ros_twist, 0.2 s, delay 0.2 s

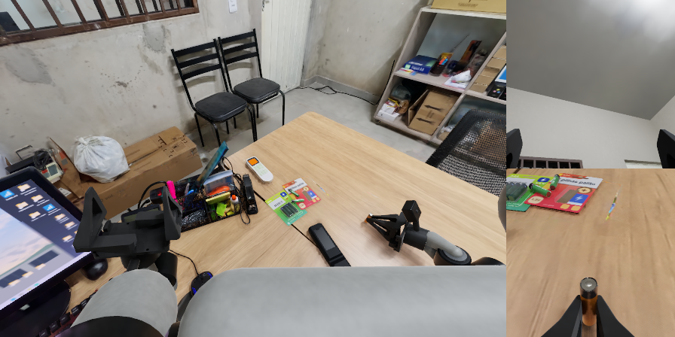R 391 -292 32, 65 69 -30, 73 -68 0, 9. L 239 241 372, 26 -18 95, 19 -95 -23, 89. Base. Camera 64 61 602, 70 2 -72, 0 -100 -2

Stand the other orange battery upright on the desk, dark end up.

right_twist: {linear: {x: 0.006, y: -0.005, z: -0.014}, angular: {x: -0.01, y: -0.01, z: -0.02}}
right_gripper: {position: 0.000}
left_twist: {linear: {x: 0.000, y: 0.000, z: 0.000}, angular: {x: 0.00, y: 0.00, z: 0.00}}
left_gripper: {position: 0.089}
cmd_vel: {linear: {x: 0.000, y: 0.000}, angular: {z: 0.00}}
